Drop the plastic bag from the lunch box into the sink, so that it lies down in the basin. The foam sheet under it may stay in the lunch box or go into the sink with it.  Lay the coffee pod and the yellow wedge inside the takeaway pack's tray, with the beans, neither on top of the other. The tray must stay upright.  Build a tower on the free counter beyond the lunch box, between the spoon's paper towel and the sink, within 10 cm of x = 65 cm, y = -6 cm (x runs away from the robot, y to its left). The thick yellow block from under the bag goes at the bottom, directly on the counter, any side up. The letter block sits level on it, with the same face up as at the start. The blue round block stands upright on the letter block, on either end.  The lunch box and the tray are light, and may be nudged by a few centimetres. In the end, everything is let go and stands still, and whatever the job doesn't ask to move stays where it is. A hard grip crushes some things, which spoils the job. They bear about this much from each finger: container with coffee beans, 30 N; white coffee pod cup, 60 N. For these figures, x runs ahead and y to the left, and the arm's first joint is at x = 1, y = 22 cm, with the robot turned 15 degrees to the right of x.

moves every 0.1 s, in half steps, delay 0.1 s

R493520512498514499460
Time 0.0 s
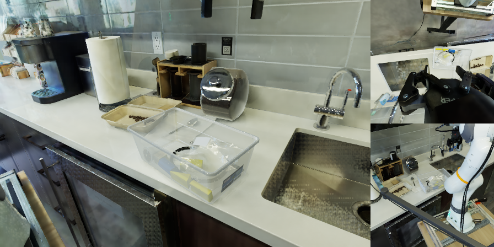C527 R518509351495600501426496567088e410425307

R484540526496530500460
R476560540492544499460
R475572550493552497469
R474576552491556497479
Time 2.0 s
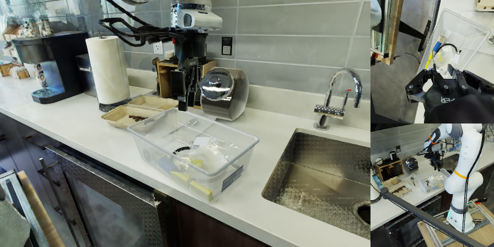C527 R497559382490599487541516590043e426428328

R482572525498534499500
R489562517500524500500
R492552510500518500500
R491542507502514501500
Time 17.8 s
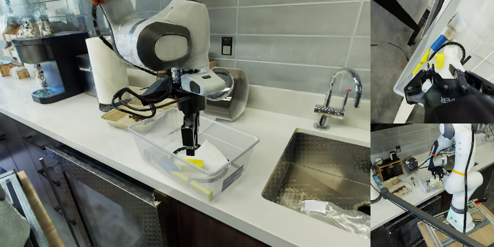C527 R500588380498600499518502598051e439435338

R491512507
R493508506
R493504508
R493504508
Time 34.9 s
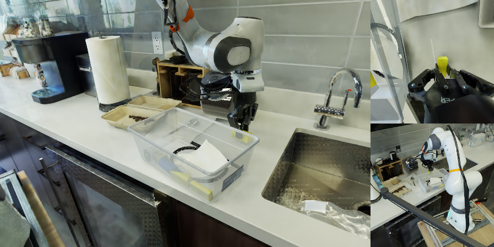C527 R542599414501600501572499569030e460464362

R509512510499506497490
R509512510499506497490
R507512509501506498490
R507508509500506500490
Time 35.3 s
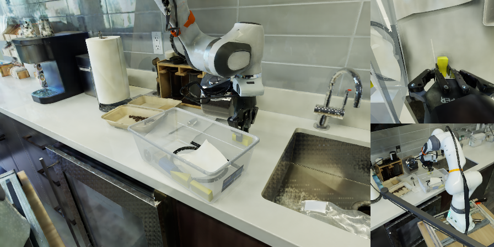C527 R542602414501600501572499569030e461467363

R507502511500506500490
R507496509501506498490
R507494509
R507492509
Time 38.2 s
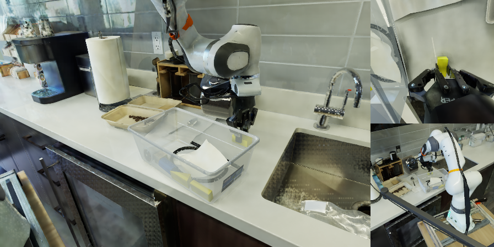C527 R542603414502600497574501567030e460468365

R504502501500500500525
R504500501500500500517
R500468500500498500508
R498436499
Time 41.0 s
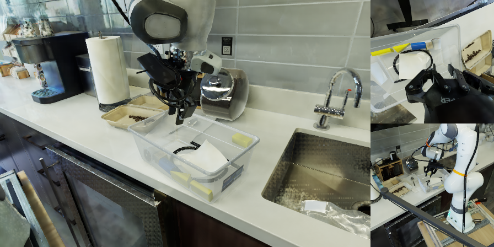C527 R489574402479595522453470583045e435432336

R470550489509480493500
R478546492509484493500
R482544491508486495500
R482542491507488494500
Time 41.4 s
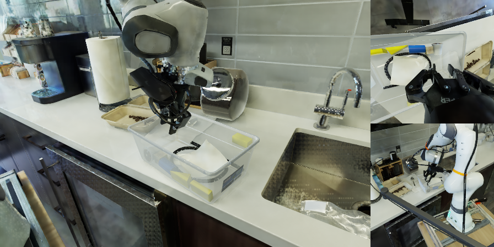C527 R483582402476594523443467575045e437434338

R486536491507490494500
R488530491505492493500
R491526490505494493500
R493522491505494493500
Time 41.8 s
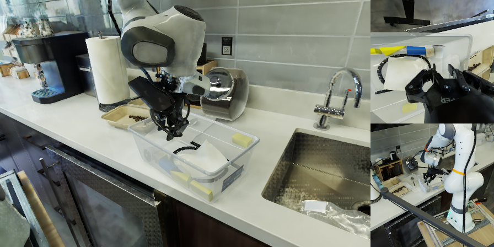C527 R480587402475594523439466572045e440436341

R493522491507494494500
R493522491507494494500
R495518490505496493500
R497512490505498493500
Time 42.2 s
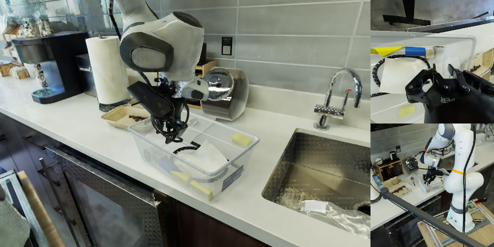C527 R479590402474594523438466570045e441437342

R499506491505498493500
R499504491505498493500
R502502490505498493500
R502502490503500493500
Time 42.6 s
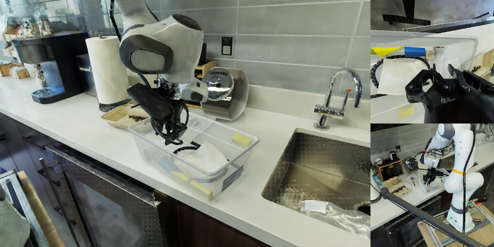C527 R479591402475594524437465570045e442437342

R500502489
R497500490
R496498494
R499496497
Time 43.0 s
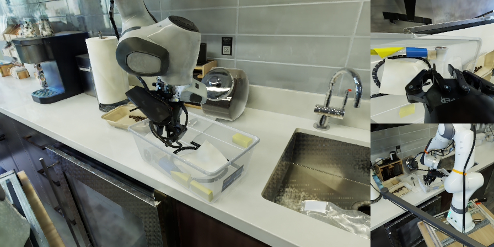C527 R479592401477594524436466569045e442437342

R501494498
R500494500
R500494500
R500494500
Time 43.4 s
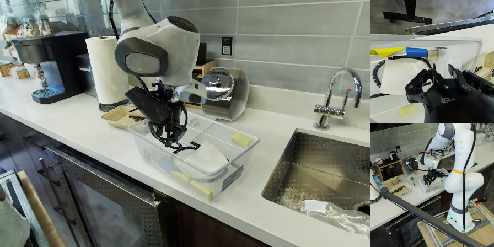C527 R479592401477594524436467569045e442437342

R498496499
hold
hold
hold
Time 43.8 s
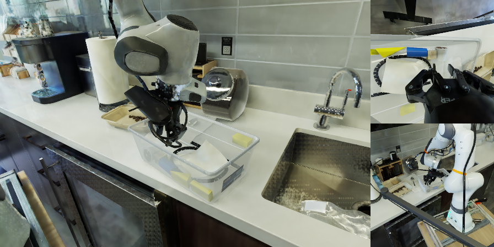C527 R479591401478594525436467569045e441437341

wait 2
R494516504
R491532507
R491532507
R495542509
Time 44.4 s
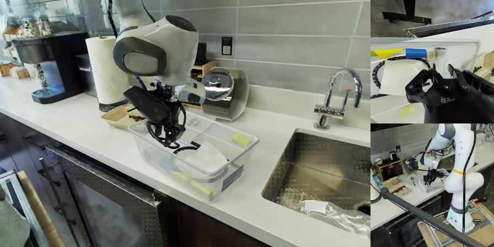C527 R478592401477594525437466570045e442437342

R497548509
R498550510
R502544511
R504540512
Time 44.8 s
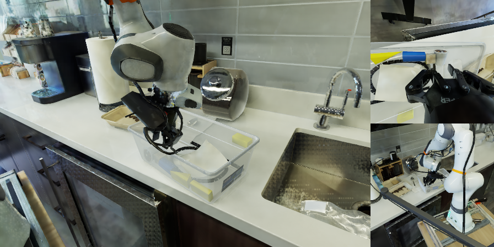C527 R476596401477594524437466570045e444439343

R506536513
R505536515
R506532513
R505528510
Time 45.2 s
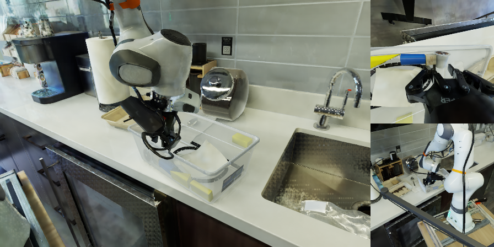C527 R474598401477594524436467570045e445440345

R504524506
R506520507
R508518507
R509518505
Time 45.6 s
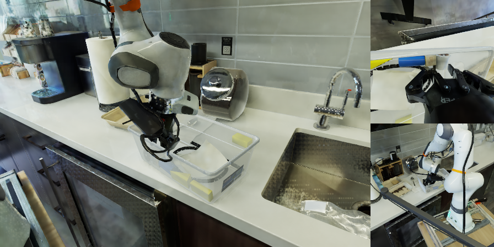C527 R474599401477594524437467570045e446441345

R509518505
R509518505
R509518505
R508516507
R506512507
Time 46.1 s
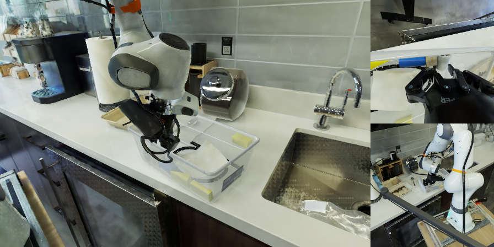C527 R474600401477594524436467570045e447441346

R505508508
R504502506
R503498503
hold
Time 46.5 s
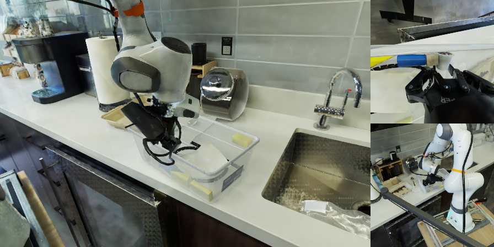C527 R475602402477594524436467569045e448443347

R498496499
R499496497
R497496497
R497496497
R497496497
R497496497
R497496497
R497496497
R497496497499500502460
R497496497499500502460
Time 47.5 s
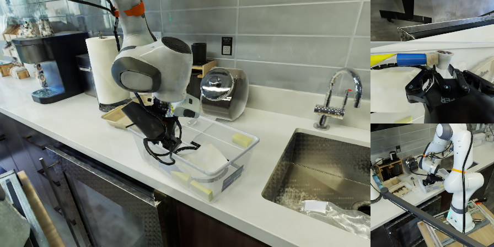C527 R475602402477594525436467569043e448443347

R497496497499500502460
R497498497499500502469
R497498497499500502469
R497498497499500502469
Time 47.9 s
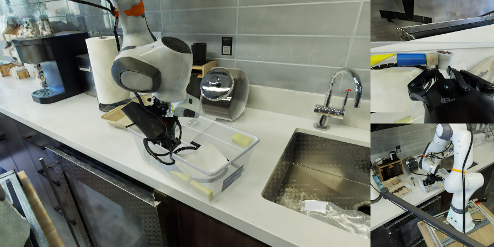C527 R475602402477594525436467569031e448443347

hold
hold
hold
hold
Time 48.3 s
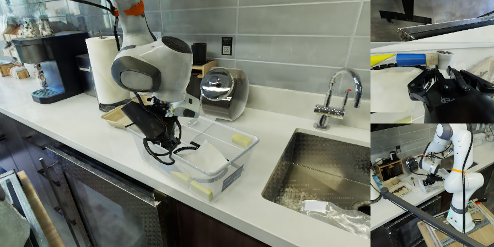C527 R475602402477594525436466569031e448443346

hold
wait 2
R496474505
R493446508
R497404509
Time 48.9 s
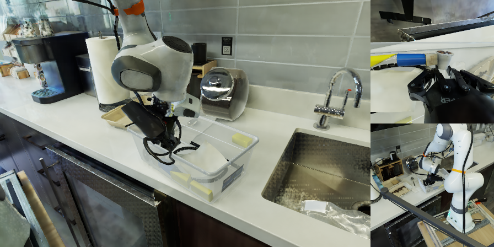C527 R474601402476594525437466569031e447441346

R503370510
R508344507
R511334504
R502342524496496492490
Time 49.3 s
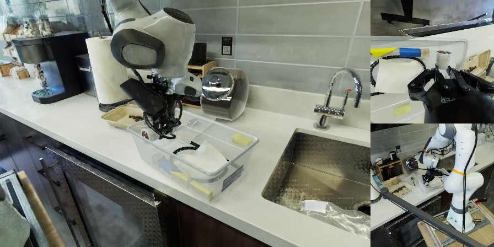C527 R476584404475594525436465569031e436434339

R491358548493490489490
R477408573490486486490
R470452591490484486490
R468486603490482486490
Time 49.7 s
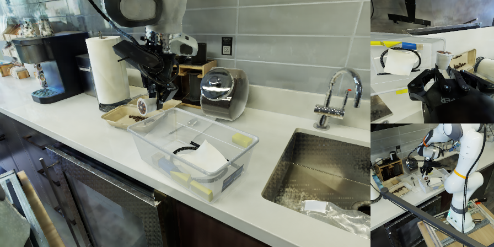C527 R474564409479596521431471566031e423428331

R479506584493488491490
R486516589493488491490
R490522596493486489490
R486526612492484486490
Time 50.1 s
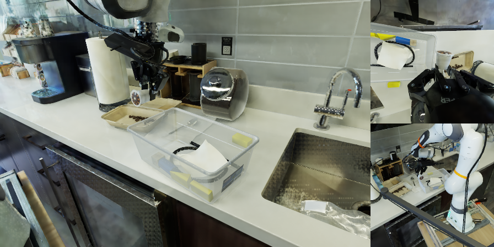C527 R469562418483598514424478562031e422428333

R488524600495486490490
R484528607495486490490
R485532610495486490490
R481534619493484489490
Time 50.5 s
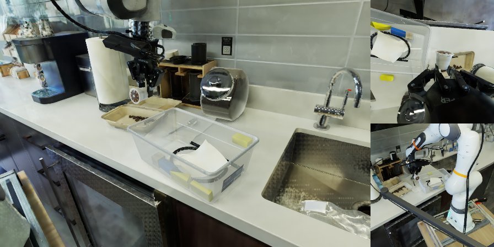C527 R465563427488599509419485556031e425430338

R483532603496488492490
R481544602496488494490
R483554598494488493490
R481562604495486492490
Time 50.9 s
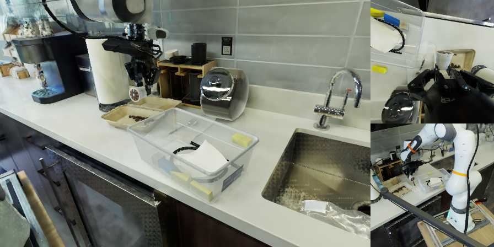C527 R462566439494600505414492550031e428434347

R485554591496490494490
R486570582495492496490
R494582574495494496490
R494596573495494496490
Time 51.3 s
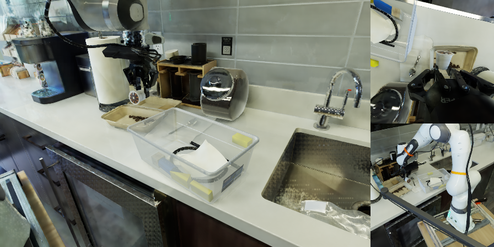C527 R459572448497600502411497545031e431439355

R495582564497496497490
R493590564501496498490
R497590561
R497588559503496497490
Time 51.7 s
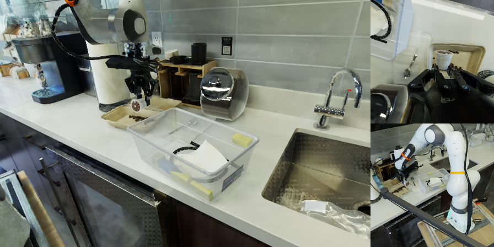C527 R457582453498600498410499543031e434446363

R496584556
R496570552
R497562548
R499554542
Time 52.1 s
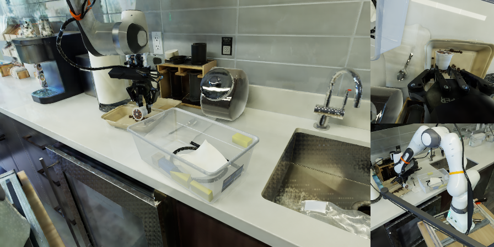C527 R457591455499600497409500541031e435451369

R501550539
R499548536
R498546533
R496544533
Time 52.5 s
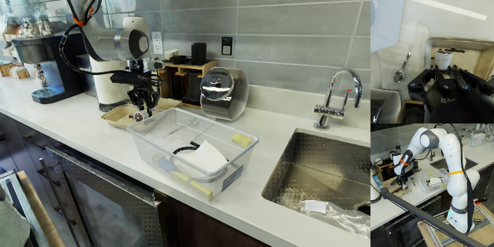C527 R457595457499600497409500541031e436454371

R496544533
R496540533
R498536533
R499530532
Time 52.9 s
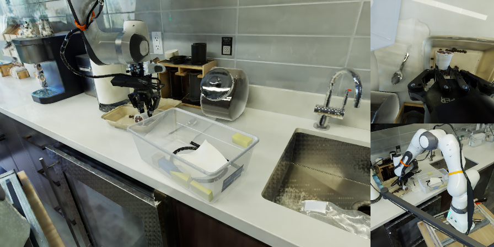C527 R457598457499600497409500541031e437456372

R499526532
R497524531
R497524531
R496524528
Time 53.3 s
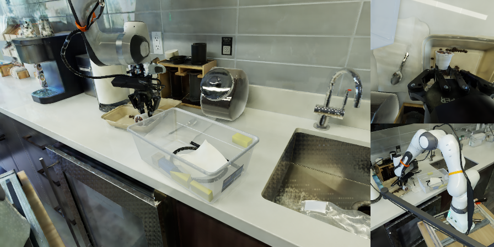C527 R457599457499600498409500541031e437457373

R497522525
R498518516
R500510511
R502502505
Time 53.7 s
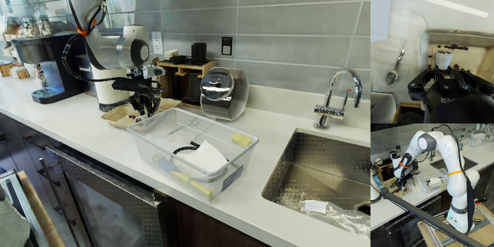C527 R456602460500600499409500541031e437459375

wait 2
R500498496
R500498496
R500498496
R500498496
R500498496
R500498496
R500498496
R500498496498500499524
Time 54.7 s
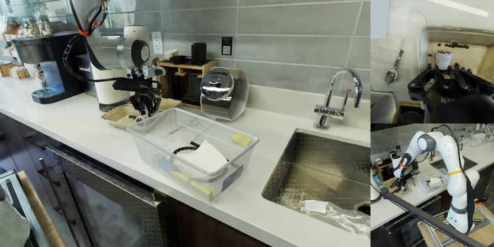C527 R457602461500600500409500541031e437460375

R500498496498500499524
R498496495498500499524
R498494495498500499516
R498462495498500499507
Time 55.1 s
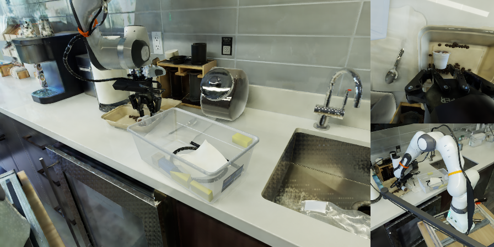C527 R457602461500600500409500541051e437459375

R498430493
R508390473495502502500
R516362452492506505500
R522350425488508510500
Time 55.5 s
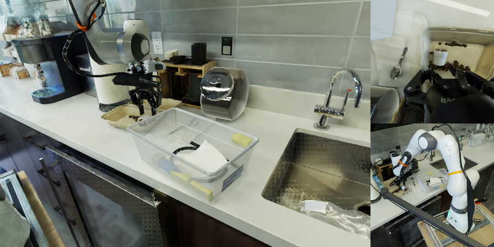C527 R459595461501600499409501542055e436456372

R527350405486510514500
R526378396486510516491
R521404397485510518491
R515428401487508519494
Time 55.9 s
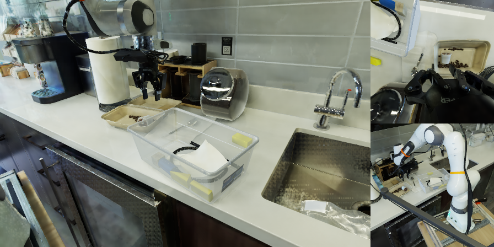C527 R466575450498600492413503548049e434445362

R503452429489504517500
R505466429489506517500
R511474425489508519500
R519476415486510520500
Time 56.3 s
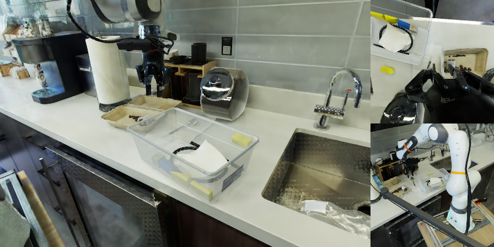C527 R470569439493598484415502553046e434441356

R515478431489508517500
R516482429489508519500
R515484426488510521500
R517486419485512522500
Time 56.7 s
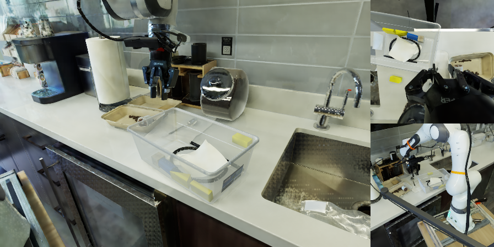C527 R475568427486596477419503559046e436440354

R514486439490508520500
R513496441493508519500
R512504438492508521500
R513514430490510522500
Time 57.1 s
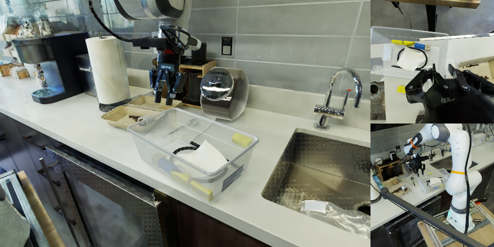C527 R480568416479593470423503564046e438440352

R508516445493508519500
R500536453496506518500
R493552457496506516500
R488564457496504516500
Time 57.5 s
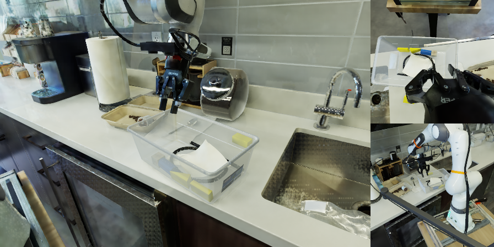C527 R484571406473590466427504568046e441441351

R490556469499504515500
R491554478502502511500
R492550486505502510500
R493546491507500509500
